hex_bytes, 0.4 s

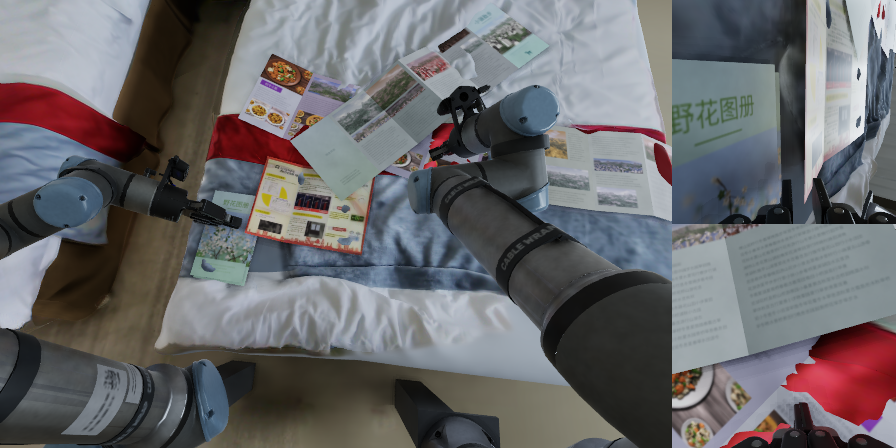R 239 697 392, -14 94 31, 91 0 42, 0. L -260 683 207, 84 51 -17, 51 -86 -6, 17. Camera 717, -3 96 28, 100 3 0

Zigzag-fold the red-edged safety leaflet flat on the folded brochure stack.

7E97F2828800800800FFF7F48428E7800800800CF1
